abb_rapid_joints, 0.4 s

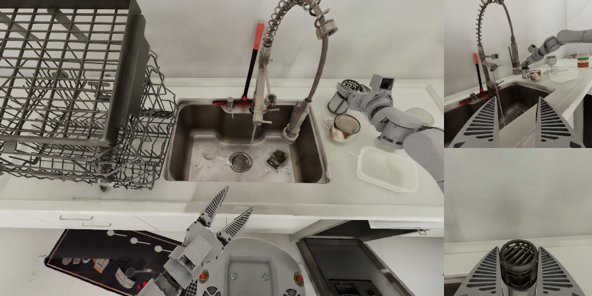R joints -18 -46 -29 -90 65 -31 -29, 804 -351 347, 91 -8 -41, -9 -100 0, 76. L joints 123 48 -14 -140 -18 -17 -4, 337 102 358, 78 -61 -13, -63 -76 -16, 79. Camera 171 135 931, 51 2 -86, 2 -100 -1
T_ROB_R: MoveAbsJ [-18.0,-46.3,-29.3,-90.1,64.8,-30.7,-29.3], vmax, fine, tool0;
T_ROB_R: g_MoveTo 75.7;
T_ROB_L: MoveAbsJ [122.5,47.7,-13.8,-140.3,-18.3,-17.3,-4.1], vmax, fine, tool0;
T_ROB_L: g_MoveTo 78.6;

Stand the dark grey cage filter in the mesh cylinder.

T_ROB_R: MoveAbsJ [-18.7,-46.1,-29.2,-89.9,64.1,-30.0,-28.7], vmax, fine, tool0;
T_ROB_R: g_MoveTo 106.1;
T_ROB_L: g_MoveTo 79.9;
